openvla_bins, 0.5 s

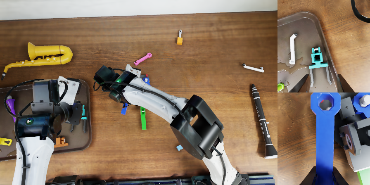R -39 6 892, 9 3 100, 97 24 -9, 16. L -211 45 751, 8 -13 99, 98 18 -6, 31. Camera 890, 0 -36 -93

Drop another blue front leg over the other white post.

129 128 128 128 128 128 1 128 128 128 128 128 128 87
